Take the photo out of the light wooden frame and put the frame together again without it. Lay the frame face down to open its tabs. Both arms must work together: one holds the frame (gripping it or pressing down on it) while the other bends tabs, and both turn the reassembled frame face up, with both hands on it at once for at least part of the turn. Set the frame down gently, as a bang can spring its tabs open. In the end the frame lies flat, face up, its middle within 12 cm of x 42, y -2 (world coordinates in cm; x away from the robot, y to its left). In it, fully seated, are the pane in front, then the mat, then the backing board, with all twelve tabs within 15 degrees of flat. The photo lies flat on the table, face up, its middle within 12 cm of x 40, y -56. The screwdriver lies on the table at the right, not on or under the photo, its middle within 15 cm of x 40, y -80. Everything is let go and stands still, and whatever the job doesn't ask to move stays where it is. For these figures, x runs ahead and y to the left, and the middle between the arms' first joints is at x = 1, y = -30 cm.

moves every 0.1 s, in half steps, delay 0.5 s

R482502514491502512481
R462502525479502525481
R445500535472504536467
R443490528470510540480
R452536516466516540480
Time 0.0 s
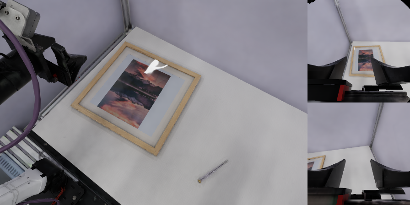C563 R598591242568509572572504431085 L450588330546518587587511452088

R456564502466518540493
R469570492471518531495
R473574493476516529500
R475568499481514524500
R472570505485512525500
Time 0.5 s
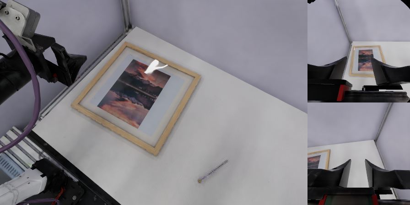C563 R587591253562534571574507433046 L450588330546518587587511452088

R478556506488510520500
R477568508486510521500
R475576510484510521500
R469588514481510524500
R476572510483508518500
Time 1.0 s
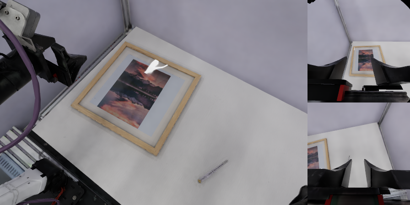C563 R581606254557555561569508428044 L450588330546518587587511452088

R476572512483508518500
R472572511484506521500
R465584515483506524500
R468572512484504521500
R465574513483504522500
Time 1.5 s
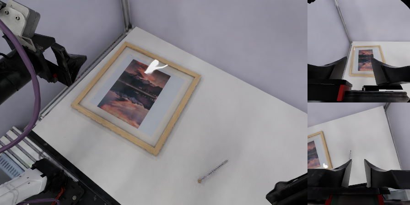C563 R577619257552566554566508426044 L450588330546518587587511452088

R463574513483504522500
R458586516482504526500
R464572511483504522500
R463572513485504523500
R462570517485504523500
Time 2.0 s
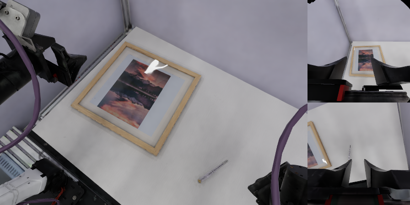C563 R572632260545577545563508423044 L450588330546518587587511452088

R456584517482504526500
R462570517486504521500
R462570519485504523500
R461568522487504523500
R458574526487504525500
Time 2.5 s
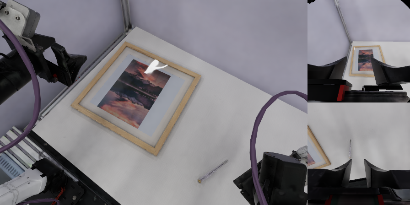C563 R567646262536587535561507421044 L450588330546518587587511452088

R461562522490504522500
R461550520493504519500
R466538520493504517500
R466538518494504515500
R471536517492502514500
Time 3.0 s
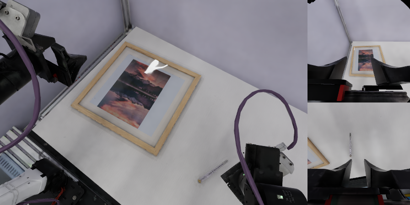C563 R562660264526593524559505419044 L450588330546518587587511452088

R474524518497502512500
R479516517497502510500
R480510519500502508500
R481508518500502508500
R480506519500502508500
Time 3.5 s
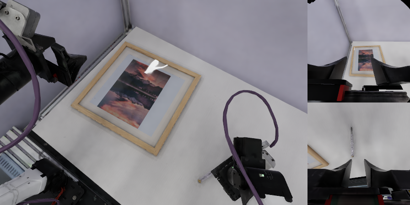C563 R557671266517597517557504418044 L450588330546518587587511452088

R482506520500502508500
R484502521500502506500
R487498517
R489492516
R491488516
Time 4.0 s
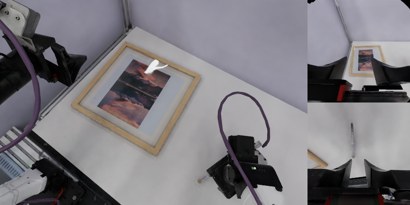C563 R555675267513598514557504418044 L450588330546518587587511452088

R492488514
R492490514
R494492509
R495498503
hold
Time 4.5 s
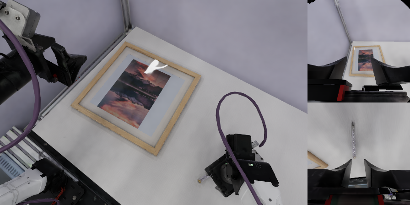C563 R554676268512598513556505418044 L450588330546518587587511452088

R499502496
R500500494
R500500494
R499500496
hold
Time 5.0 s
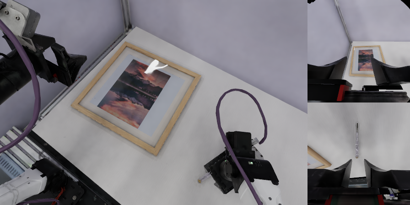C563 R553675270511598515556507417044 L450588330546518587587511452088

hold
hold
hold
R502516507496500499500
R503534513492500500500
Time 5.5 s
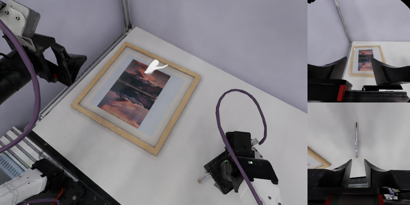C563 R553675270511598514556506417044 L450588330546518587587511452088

R503550519487500501500
R503558519485500500500
R502538515492500500500
R502516509
R503484505505500497500
R503462505511500499500
R503482505507500498500
R503498505502500499500
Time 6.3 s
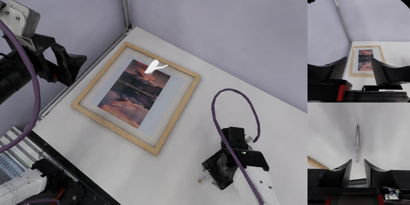C563 R553684272510599506556500417044 L450588330546518587587511452088

R503504505
R503514505501500498500
R503522505498500499500
R503522505
R502524507
R504518509501500498500
R503516511
R504518509
R504518509501500498500
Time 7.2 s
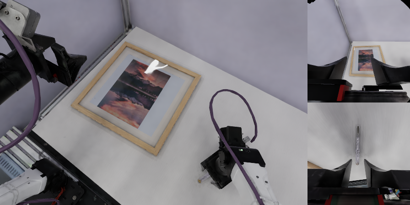C563 R553686271509599504556498417044 L450588330546518587587511452088

R504516509
R504518507
R502522507
R502522507499500498476
R504522507499500498476
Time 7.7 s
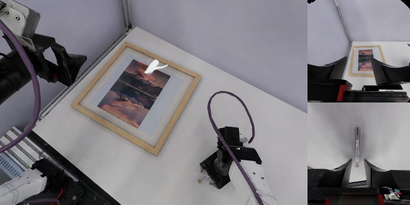C563 R553688272509600503556497417044 L450588330546518587587511452088

R506522502499500498483
R510522492
R510522492
R510522492
R510520492
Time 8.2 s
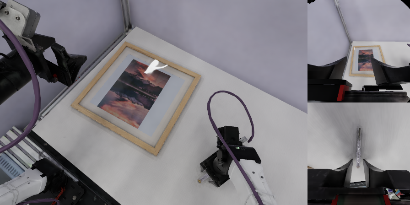C563 R552688274509600504556499417020 L450588330546518587587511452088

R508520492497500497480
R508520492497500497480
R506520491497500497488
R506520491497500497489
R506520493497500497489
R506520491497500497489
R506520491
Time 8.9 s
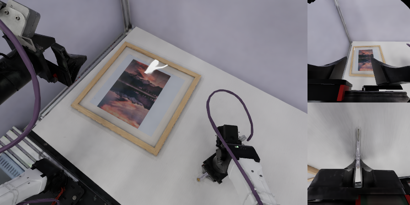C563 R552688274509600504556499417012 L450588330546518587587511452088

R506520491
R506520491
R506520493
R506520493
R506520491
R506520491
R506520491
R504502495
R501484498500500500490
R501462498
R502440499
R486434498500484500490
R469434498502468499490
R452440493502454499490
R440440492502444499490
R441434494504440499490
R447430498506440500490
R451432499508440500490
R449434498508438502490
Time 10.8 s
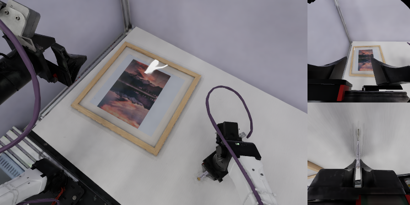C563 R548685274508600503566497425012 L450588330546518587587511452088

R447440498508438502490
R447444498507438504490
R445450497507438504490
R444454499507438506490
R444456499507438506490
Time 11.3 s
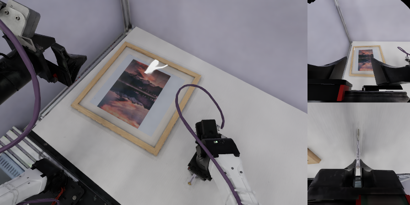C563 R538682274508600504585495448012 L450588330546518587587511452088

R442458499507436506490
R442462499505436505490
R440466498505436505490
R440468500503438505490
R442474499503438505490
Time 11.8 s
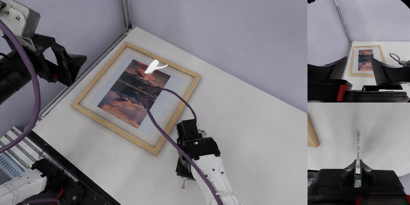C563 R527680273506600506599495484012 L450588330546518587587511452088

R443478497500438506490
R443480495498438506490
R441480496498436506490
R439480496498436506490
R439480494498436506490
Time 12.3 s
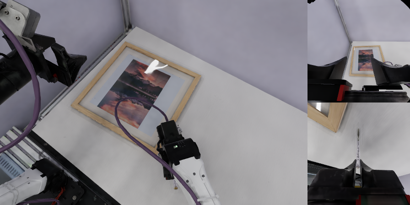C563 R517678274504600509599495516012 L450588330546518587587511452088

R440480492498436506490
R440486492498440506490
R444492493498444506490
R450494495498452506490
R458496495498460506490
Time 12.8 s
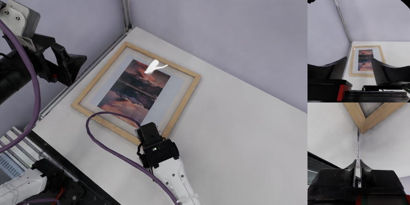C563 R505679274501600507585495552012 L450588330546518587587511452088

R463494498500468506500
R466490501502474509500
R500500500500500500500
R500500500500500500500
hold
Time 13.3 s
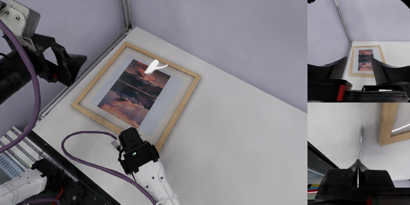C563 R497682272500600505569496572000 L450588330546518587587511452088

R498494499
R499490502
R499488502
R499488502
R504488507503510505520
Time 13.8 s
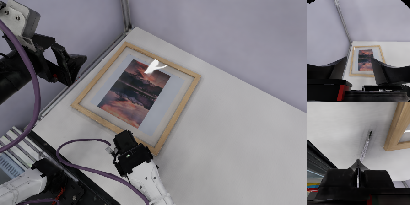C563 R495684271501600504565497576000 L450588330546518587587511452088

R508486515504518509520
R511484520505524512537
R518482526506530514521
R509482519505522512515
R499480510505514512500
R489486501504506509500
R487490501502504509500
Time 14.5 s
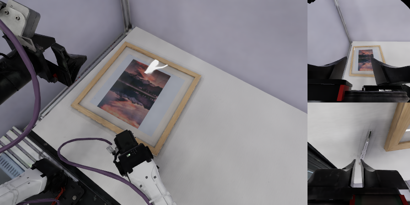C563 R497684272500600504568497573025 L450588330546518587587511452088

R488496499500502508500
R490502497498502506500
R490502497498500506500
R490506497498502506500
R490512497496502505500
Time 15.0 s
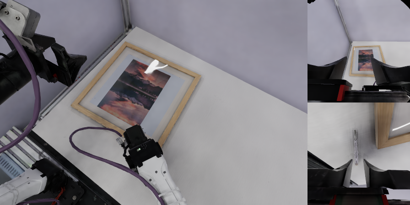C563 R500685275499600506575497566039 L450588330546518587587511452088

R491516495496500505500
R493520494495500505500
R493522494493500502500
R494524492493500502500
R494520492493500502494
R493512494495500503494
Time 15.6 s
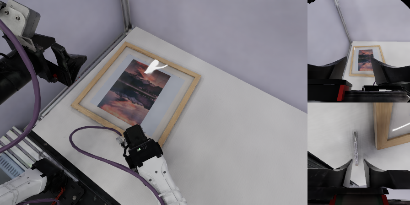C563 R499685276498600507575497566039 L450588330546518587587511452088

R493508496496500505487
R493508496496500505487
R493508496497500503488
R493508494497500503495
R493508494
